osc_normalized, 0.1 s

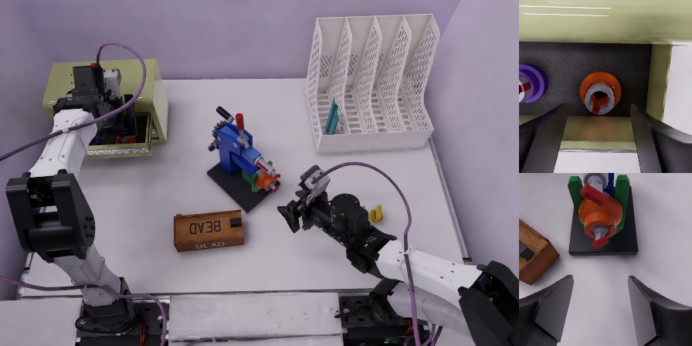R 245 -93 116, 72 64 -28, 66 -75 -1, 60. L 439 340 150, 58 4 -81, 7 -100 0, 66. Camera -165 16 952, 51 -4 -86, -4 -100 2

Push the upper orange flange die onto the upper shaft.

[0.000, 0.000, 0.000, 0.000, 0.000, 0.000, -0.41, 0.000, 0.000, 0.003, 0.000, 0.000, 0.000, -0.51]
